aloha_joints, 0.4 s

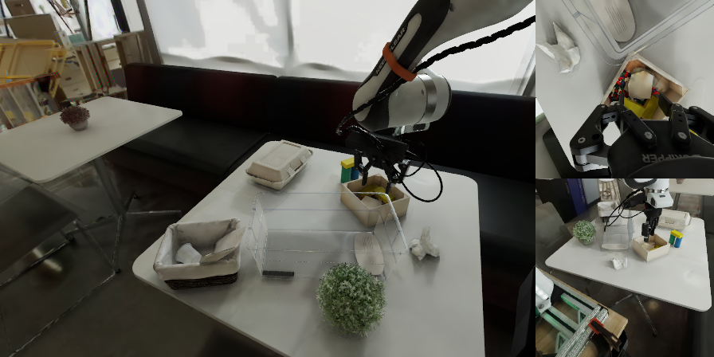R joints 4 25 -25 -131 24 152 49, 483 -203 84, 0 3 -100, 100 -1 0, 63. Camera 272 471 573, 55 -62 -56, -77 -63 -7
[0.064, 0.430, -0.436, -2.290, 0.420, 2.649, 0.857, 0.72]

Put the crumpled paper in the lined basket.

[0.020, 0.179, -0.506, -2.439, 0.367, 2.473, 0.714, 0.73]
